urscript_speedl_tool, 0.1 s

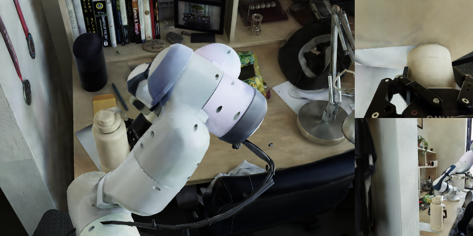R -189 1132 790, -64 69 -32, 45 0 -90, 86. Camera 1175, -1 77 64, 100 1 0

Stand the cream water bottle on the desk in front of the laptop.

speedl(in_tool([-0.038, 0.003, -0.034, 0.00, 0.00, 0.00]), a=5)
rq_move(123)
